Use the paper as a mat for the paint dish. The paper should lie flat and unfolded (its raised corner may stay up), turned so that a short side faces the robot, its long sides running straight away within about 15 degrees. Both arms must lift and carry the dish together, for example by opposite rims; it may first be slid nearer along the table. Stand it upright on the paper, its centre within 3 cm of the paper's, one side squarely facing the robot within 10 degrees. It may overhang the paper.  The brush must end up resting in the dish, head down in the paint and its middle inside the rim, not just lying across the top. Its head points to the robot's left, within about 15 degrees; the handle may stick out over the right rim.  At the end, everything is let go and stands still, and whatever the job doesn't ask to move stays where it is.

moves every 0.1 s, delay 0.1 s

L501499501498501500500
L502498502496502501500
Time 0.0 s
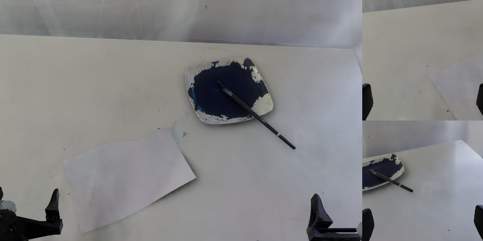C556 R573641295510526596599510487100 L421640302494541591599510502100

L505495506492504502500
L508490509489506503500
L510489515485508504500
L512489519483510505500
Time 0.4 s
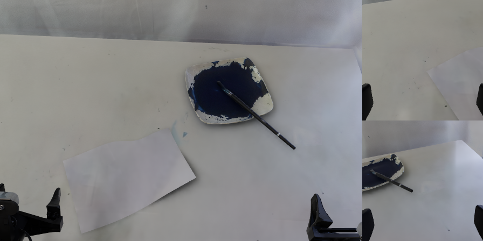C556 R573641295510526596599510487100 L422639304496549587599512497100

L513493524481511504500
L514496526481512504500
L513500530481513504500
L515504532481513502500
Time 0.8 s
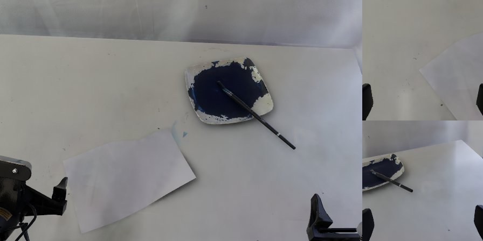C556 R573641295510526596599510487100 L426637311502566575597516483100

L515509534482513501500
L513512531484511500500
L511512525488509500500
L509511520490508500500
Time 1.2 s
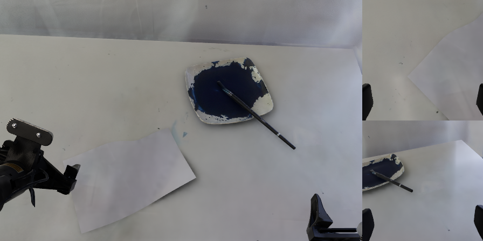C556 R573641295510526596599510487100 L431639322509580560593515466100

L508510517492506499500
L508509514493505499500
L508507512494504499500
L507505510495504499500
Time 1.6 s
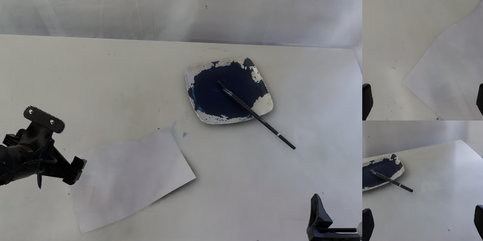C556 R573641295510526596599510487100 L432643327512585551591512459100

L506504508496503499500
L506504507497503499500
L506505507497503499500
L506505507496503499500
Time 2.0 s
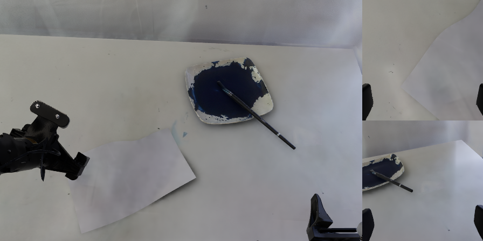C556 R573641295510526596599510487100 L433645329513587547589510457100

L506504506497503499500
L505502503498502499500
L505501501
L505500501
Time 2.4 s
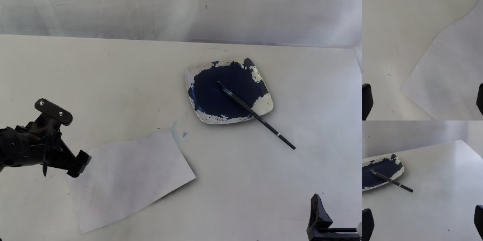C556 R573641295510526596599510487100 L434646331514588545589509455100

L504500501
L504500501
L503500500
L502500500
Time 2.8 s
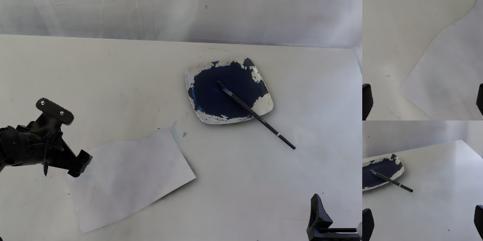C556 R573641295510526596599510487100 L434646331514588544588509454100

hold
hold
hold
L500505503498503501488
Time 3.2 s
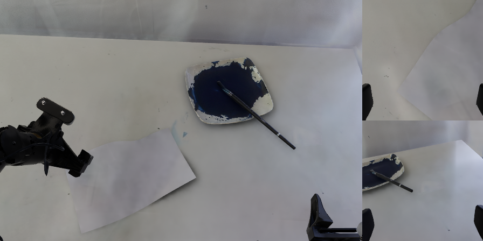C556 R573641295510526596599510487100 L435646331515589544588508454100

L501509505496507501488
L501517510493513503481
L500523512491517504487
L499526514490519505482
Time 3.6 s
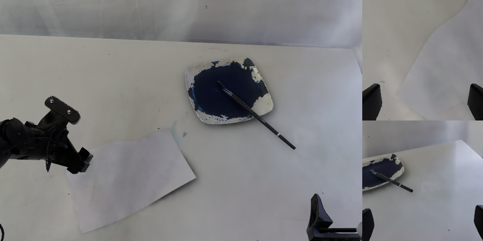C556 R573641295510526596599510487100 L436650333517591537583507445080

L499527514489520505487
L499527514489521505481
L499527514489521505487
L498527513489521505482
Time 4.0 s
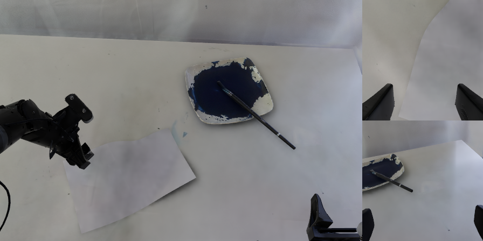C556 R573641295510526596599510487100 L437659339519596522568503427056

L497525511489520505487
L497518507491515504493
L497515504493511504500
L498514502495509503500
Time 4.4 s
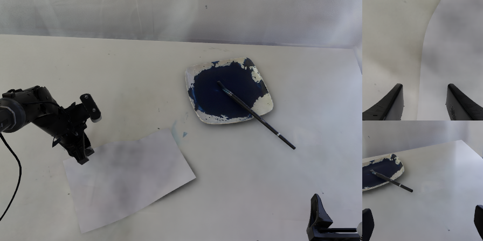C556 R573641295510526596599510487100 L437666343518598509553497415040

L498513501496508503500
L498510500497506502500
L498508499498504502500
L498508498499503501500
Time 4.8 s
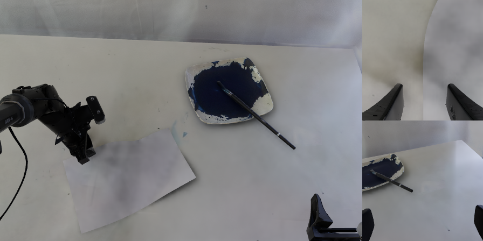C556 R573641295510526596599510487100 L437670344517598504548495412040

L498509498
L498509499
L498508498
L498507499
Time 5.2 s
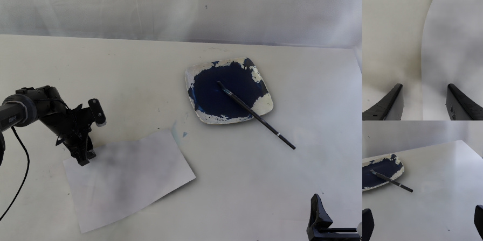C556 R573641295510526596599510487100 L437673344517599502546494411040

L499505498500500501460
L499504497500499501460
L499503497500499500475
L499503497500500500493
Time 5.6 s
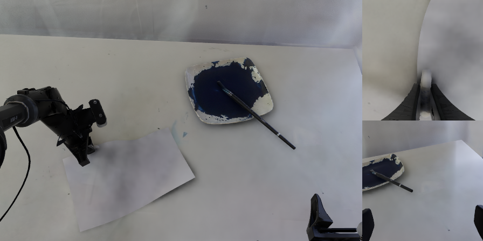C556 R573641295510526596599510487100 L437674344517599502545495411008

L499502497500500500493
L499502497500499500493
L499501498
L499500498
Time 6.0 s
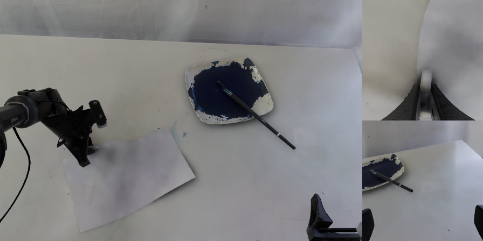C556 R573641295510526596599510487100 L437674344517599503546495411008

L499500498
L500501498
L500501498
hold
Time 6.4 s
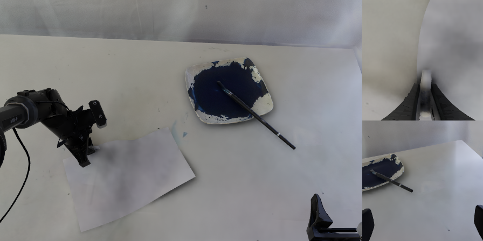C556 R573641295510526596599510487100 L437674344517599503546495411008

hold
L500499499
L499497499
L496495501499495500493
L493492503500491500493
L489492505500484500493
L485492507500480501493
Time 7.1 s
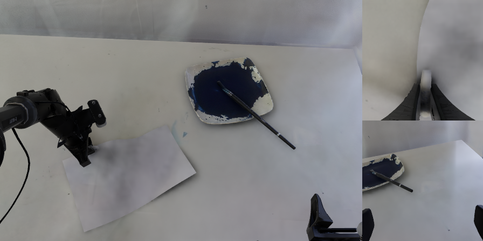C556 R573641295510526596599510487100 L436674344517599503551494414008

L484493509500477501493
L485493511501476501493
L486493513502476501493
L487493514503475502493
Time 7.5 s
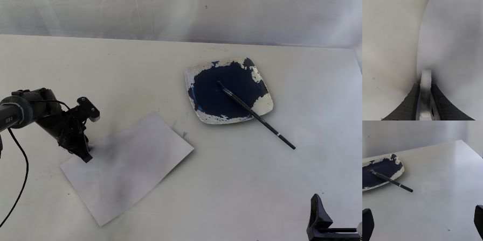C556 R573641295510526596599510487100 L433674345515599504570492429008

L488493517504475502493
L490493518504474502493
L495493519504475502493
L500493521503475502493
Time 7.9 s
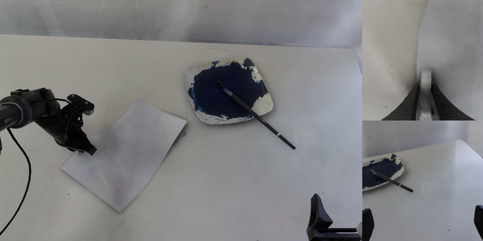C556 R573641295510526596599510487100 L431673347512599507587493451008

L506493524503475502493
L512494526503476502493
L517494527503477501493
L519494526503479501493
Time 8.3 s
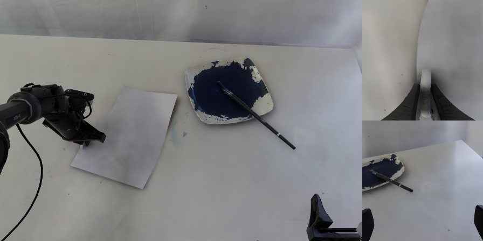C556 R573641295510526596599510487100 L433673352507599510597495477008

L517494523503483501493
L514495519502487501493
L511496516502490501493
L509496514501492501493
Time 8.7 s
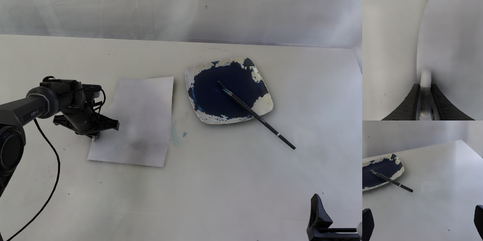C556 R573641295510526596599510487100 L439673357504599513600497495008

L508496513501494501493
L507496513502495501493
L506496512502496501493
L506497512502496501507
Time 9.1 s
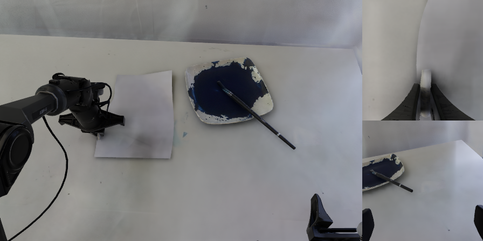C556 R573641295510526596599510487100 L441673359502599512600497503008

L506498511502497501500
L504498510502498501522
L502497508501499501522
L501496507501500501513
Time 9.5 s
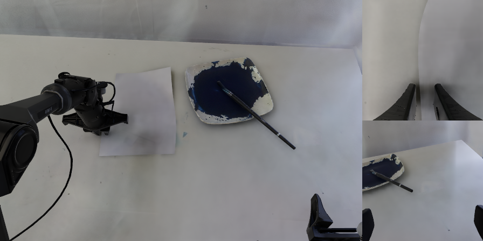C556 R573641295510526596599510487100 L443674360502599513600498507022

L501496507
L501496507
L501496507
L501496506
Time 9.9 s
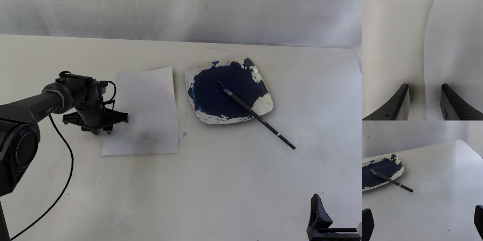C556 R573641295510526596599510487100 L443674360501599513600498507029

L500497503
L500498502
hold
hold
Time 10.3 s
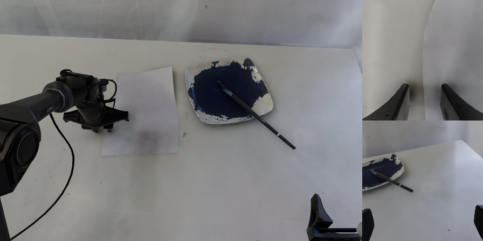C556 R573641295510526596599510487100 L443673362501599514600498506029

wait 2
R499494502498500501460 L500498500
R499488504497499501460 L500496500
R497474510494499502460 L500492500
R496462515492498503463 L501489501
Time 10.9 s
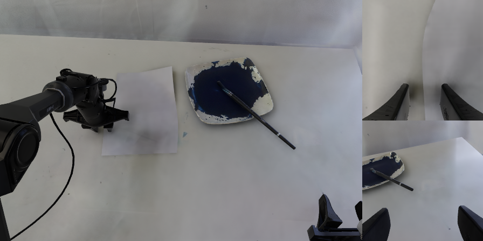C556 R573639296510529595599511487060 L443673362501599513600498506029

R496464515492498502476 L501488501
R495466519492498503491 L503486503502500498500
R495469522490497503500 L505484505503500498500
R495466526489497503500 L507483506503499497500
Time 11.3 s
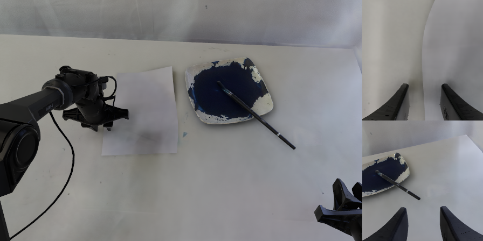C556 R572628301507537593598513487031 L443671362501599513600499507029

R494467530490496504500 L511484508503499496500
R494470534490495504500 L514485510504499495500
R494473536490495504500 L517485511504498494500
R495482525493496503500 L513489508503499495500
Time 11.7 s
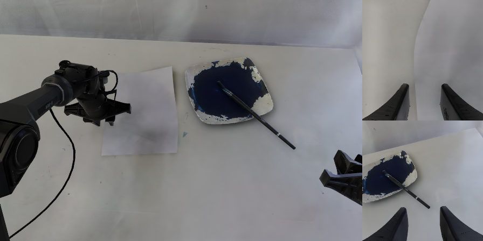C556 R570617310501548588598517490031 L446667364503599515600496507029

R496486527494497502500 L515491509503498494500
R496488533493497503500 L518493511503498493500
R495485541492496504500 L522494514504497492500
R496488529495497503500 L517497510503498494500
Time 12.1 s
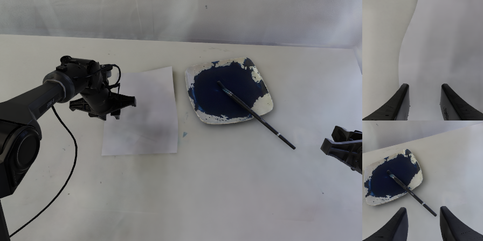C556 R570612320496555583598520491031 L450665367508598518599490508029

R495492530495496503500 L518498511503498494500
R495496535493495503500 L521498515504497493500
R494492542493495503500 L525497518505497491500
R496495531495496502500 L519497514504497493500
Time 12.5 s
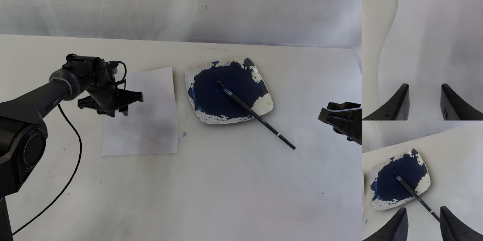C556 R569610331490561579597523494031 L456664370513597520598485510029

R496500531495496503500 L519497514505497493500
R495500535495495504500 L521496516505497492500
R494501543494495504500 L525495519506497491500
R497501531496497503500 L519496515504497493500
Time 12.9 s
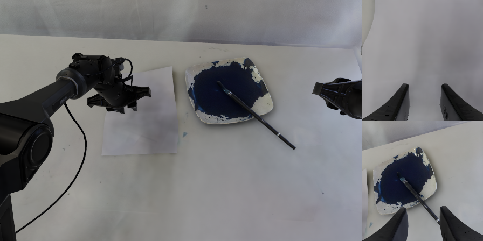C556 R568610343484565574596527497031 L462664373519595523597478512029

R497505530496496503500 L520495514504497493500
R496508533496495504500 L521495515504497492500
R495510541495494504500 L525494517505496491500
R497508530496496503500 L519495514505497492500
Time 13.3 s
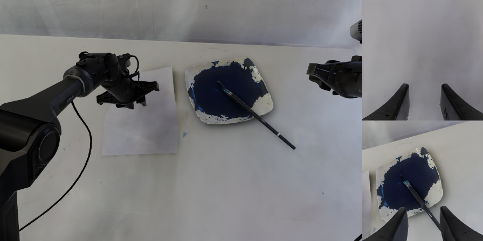C556 R567612354478568570595531499031 L468664377525593526595471513029

R497510529497496503500 L519494514505497492500
R497512531497495504500 L521494515505497492500
R496516538496495505500 L525493517505496491500
R498512527497496503500 L520494513504497493500
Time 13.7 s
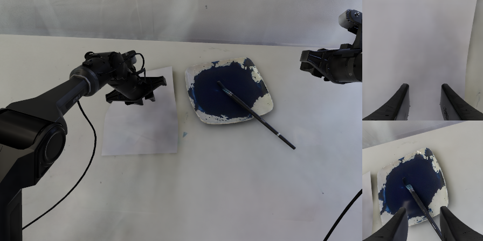C556 R566617364472570565594535502031 L474663380531591529592464515029

R498515526497496503500 L520493513504497492500
R497517528497495504500 L521492514504497491500
R496522534496494505500 L524491517505496490500
R498517524497496504500 L518492513504497492500
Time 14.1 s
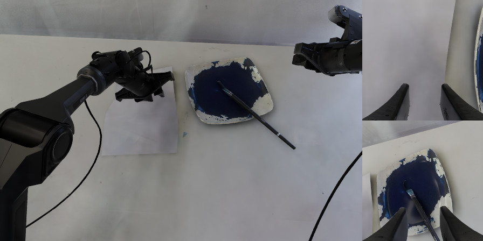C556 R566623374466572561592539504031 L480662383537587532589457516029

R498520522497495504500 L519492513504497492500
R497522523498495504500 L520492513504496491500
R496526528498494505500 L524490515504496490500
R497520520498495504500 L518491512504497492500
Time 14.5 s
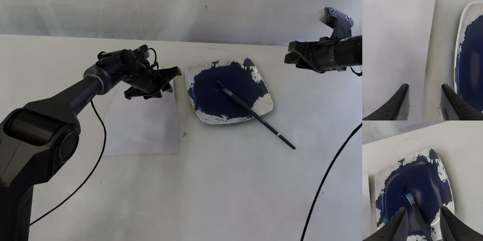C556 R565631382460572557590544507031 L486661386542584535585450517029

R498522518498495504500 L517491511504497493500
R497525519498495505500 L517491512504496493500
R496529522499494505500 L519491513504496492500
R497523516499495504500 L515492510503497493500
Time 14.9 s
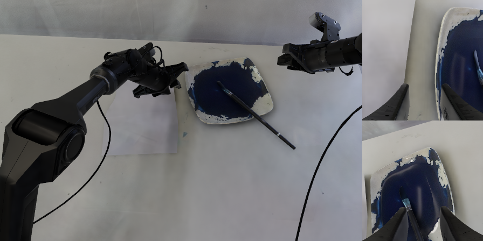C556 R564640389454572552587549510031 L492660388547580537581444518029

R498521512499496504500 L512493508503497494500
R498516511499496504500 L509493508503498495500
R498515511500496503500 L509493508503498495500
R499514509500497503500 L508493508503498496500
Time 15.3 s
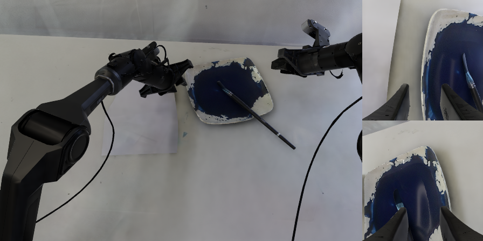C556 R563648393449571549584553512031 L496659389550577539578440520029

R499511506500497502500 L507494507503498496500
R500508505500497502500 L505494507503498497500
R500505505500497502500 L504494506502498497500
R500504504501498502500 L504494506502498497500
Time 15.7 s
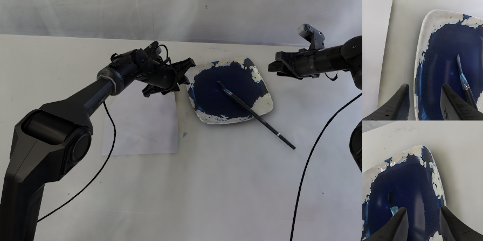C556 R563653395447570547583554513031 L497659390552576539576438520029

R500505504 L505494506502498497500
R500505504500498502500 L505494505502498497500
R500504504 L504495505502499497500
R501501502 L503495505502499498500
